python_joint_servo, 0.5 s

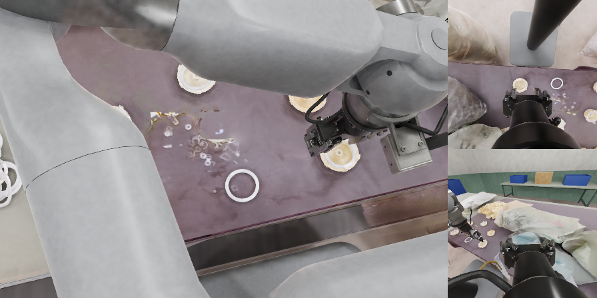R joints -131 51 109 124 49 -35 -53, 300 -428 234, 73 34 -59, 41 -91 -2, 88. L joints 146 83 -100 -111 1 18 69, 289 -81 46, 7 0 -100, -7 100 0, 59. Camera 49 193 844, 32 -14 -94, -25 -97 6
right.servo_j([-2.284, 0.891, 1.896, 2.156, 0.862, -0.607, -0.922])
right.gripper.move(0.088)
left.servo_j([2.539, 1.452, -1.748, -1.941, 0.012, 0.317, 1.209])
left.gripper.move(0.059)

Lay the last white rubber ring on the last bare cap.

left.servo_j([2.519, 1.031, -1.648, -2.185, -0.105, 0.583, 1.100])
left.gripper.move(0.060)
